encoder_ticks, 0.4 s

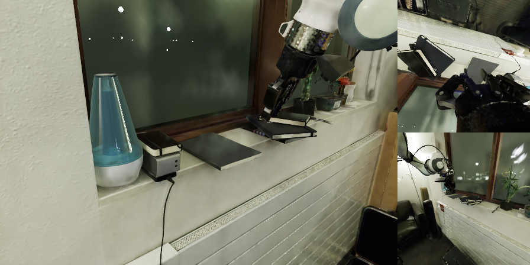R joints -12 11 25 -109 -13 141 10, 681 134 117, 38 1 -93, -19 98 -7, 45. Camera 317 683 278, 72 -62 -31, -65 -76 0
1916,2172,2330,810,1899,3650,2164,45

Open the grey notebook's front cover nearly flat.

1945,2225,2322,875,1851,3593,2186,44
